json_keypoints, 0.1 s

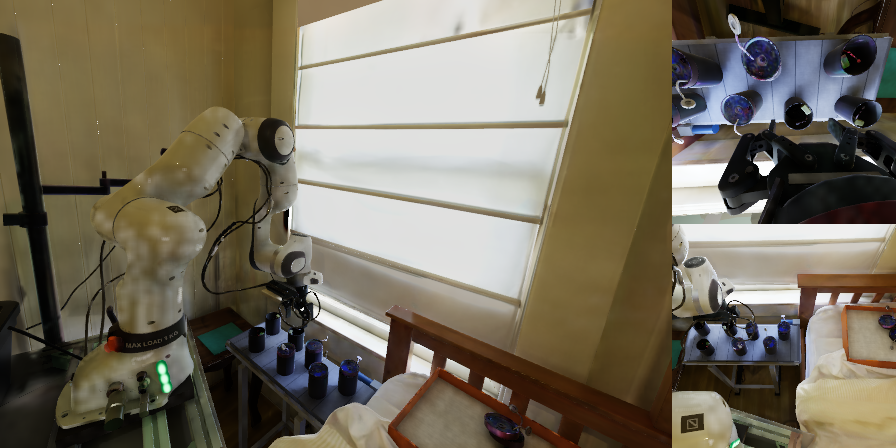R 441 195 -45, 0 0 -100, -25 97 0, 88. Camera -13 -613 556, 59 78 -22, 81 -58 7
{"arm": {"points": [441.4, 195.1, 74.8, 454.4, 142.2, -45.1, 427.8, 247.1, -45.4]}}

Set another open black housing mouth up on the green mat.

{"arm": {"points": [443.0, 195.1, 57.4, 456.3, 142.7, -62.4, 429.4, 246.5, -62.8]}}
